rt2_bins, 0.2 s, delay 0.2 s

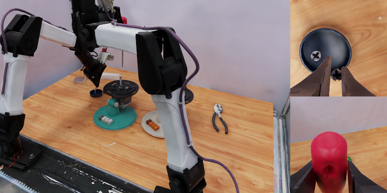R 365 35 383, 95 -30 0, -30 -95 -6, 28. L 462 232 69, 44 -23 -87, -47 -88 -1, 10. Camera -369 -308 585, 81 28 -52, 33 -94 1

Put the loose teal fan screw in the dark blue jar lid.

0 128 128 128 128 128 127 255 129 128 129 128 128 128 243
